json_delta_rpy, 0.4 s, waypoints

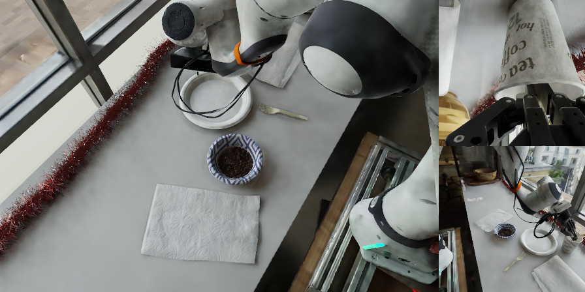R 668 -232 108, 28 -64 -71, 92 40 0, 12. Camera 247 339 750, 25 -37 -89, -84 -54 -1

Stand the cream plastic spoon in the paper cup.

{"arm": {"position": {"x": 1.3, "y": 0.0, "z": 0.5}, "rotation": {"roll": -0.1, "pitch": -0.1, "yaw": 0.1}, "grip": 0.41}}
